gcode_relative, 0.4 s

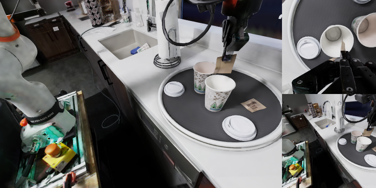R 596 -276 225, 3 1 -100, 58 81 2, 3. Camera 253 -518 447, 21 72 -67, 90 -41 -15

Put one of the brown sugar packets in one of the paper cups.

G91 G1 X-0.5 Y-0.4 Z-0.5 A0.0 B0.1 C0.2 S0.3
